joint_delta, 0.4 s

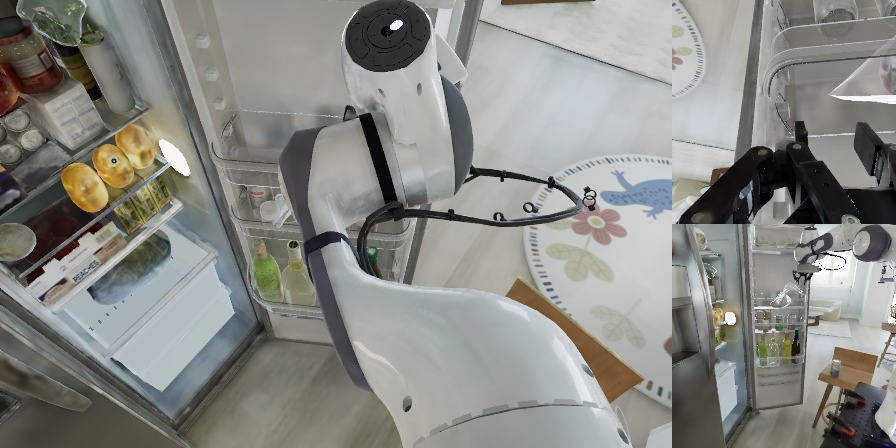R joints -14 19 -17 -78 -10 131 24, 678 -411 1254, 37 -44 -81, 77 64 0, 40. Camera 299 -35 1710, 50 -35 -79, -58 -82 0

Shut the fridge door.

R440676519711575400472460
